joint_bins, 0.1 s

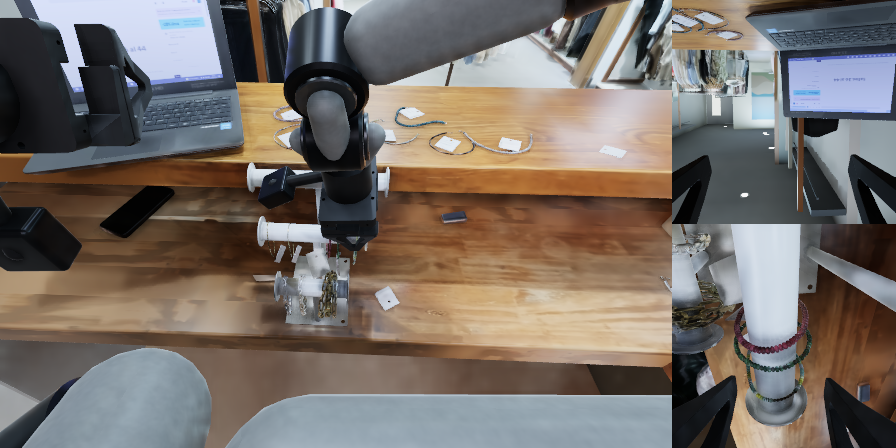R joints -110 11 -93 -100 79 65 -14, 390 35 154, 17 -13 -98, 98 -7 18, 55. L joints 36 67 127 -141 6 -67 -67, 320 258 382, 93 1 -37, -1 100 -1, 89. Torso joints 600. Base. Camera 66 61 491, 70 0 -71, 0 -100 0

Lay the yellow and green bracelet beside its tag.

130 127 126 129 129 127 131 159 128 128 128 128 128 128 128 252 128 128 128 128
